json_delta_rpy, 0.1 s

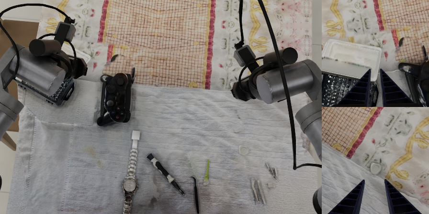R 545 -203 59, 33 22 -92, 56 -83 0, 43. L 558 279 75, 47 -8 -88, -17 -98 -1, 21. Camera 147 -8 1104, 29 3 -96, 10 -100 0

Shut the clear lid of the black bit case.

{"right": {"grip": 0.42}, "left": {"position": {"x": 1.5, "y": -0.9, "z": -0.9}, "rotation": {"roll": 0.0, "pitch": -0.3, "yaw": -0.9}, "grip": 0.21}}
